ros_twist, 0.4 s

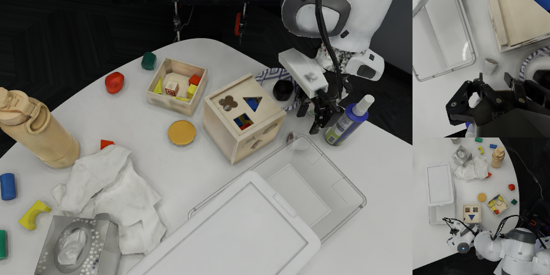R 560 235 85, 30 -7 -95, -92 -30 -27, 59. Camera 919 -13 704, -45 0 -89, -2 100 0

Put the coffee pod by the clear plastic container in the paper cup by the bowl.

twist: {linear: {x: 0.004, y: 0.001, z: -0.010}, angular: {x: 0.00, y: 0.00, z: 0.00}}
gripper: {position: 0.059}
